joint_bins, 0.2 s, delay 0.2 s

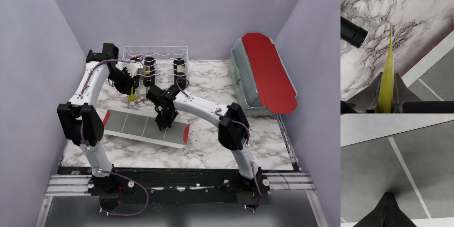R joints 52 125 110 -67 0 84, 245 77 82, 6 10 -99, -52 -85 -12, 0. L joints -4 110 106 -69 26 48, 400 233 169, 23 -44 -87, -84 -55 6, 7. Camera -110 43 852, 49 -1 -87, -1 -100 0

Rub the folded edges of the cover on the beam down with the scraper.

128 128 128 128 128 129 0 128 130 129 128 128 128 0
